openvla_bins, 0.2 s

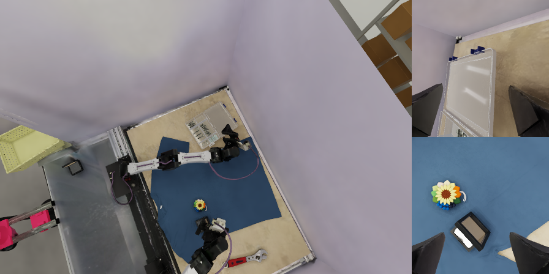R 27 458 1097, 14 -43 89, 94 33 1, 89. L 152 -37 1291, 40 -79 46, 39 61 69, 88. Camera 1313, 0 -23 -97

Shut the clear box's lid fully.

128 128 128 128 128 128 255 128 129 129 128 128 128 255
